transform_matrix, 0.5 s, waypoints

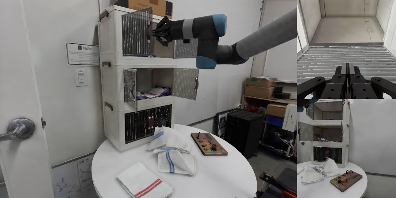R 715 77 678, 92 39 0, 0 0 -100, 1. Camera 130 501 538, 80 -55 -23, -57 -82 1
matrix: 0.391 -0.002 0.920 0.715 -0.920 0.001 0.391 0.077 -0.002 -1.000 -0.002 0.678; gripper: 0.001

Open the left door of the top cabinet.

matrix: 0.390 0.001 0.921 0.704 -0.921 -0.001 0.390 0.114 0.002 -1.000 0.001 0.679; gripper: 0.020
